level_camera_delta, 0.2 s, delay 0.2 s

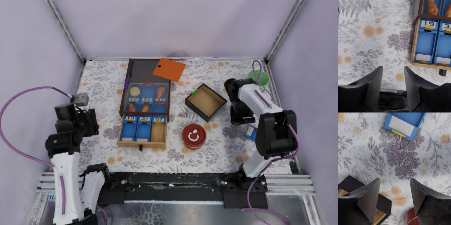R 308 863 448, 45 89 -5, -15 2 -99, 54. L -332 746 363, -5 71 71, 100 -1 8, 38. Camera 966, -2 87 49, 100 2 0

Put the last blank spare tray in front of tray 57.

R539519482498527506501 L500500500500500500500
